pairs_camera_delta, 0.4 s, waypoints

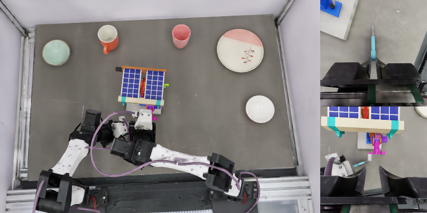R -60 89 1301, 7 -58 81, 100 7 -4, 40. L -180 123 1425, 63 1 77, 31 91 -26, 14. Camera 1441, 0 -26 -97

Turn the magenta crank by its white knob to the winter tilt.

R: position x=+0 y=+0 z=+0 grip=-1 | L: position x=-5 y=-28 z=-26 rotation rx=+15.1 ry=+4.2 rz=+2.6 grip=-14
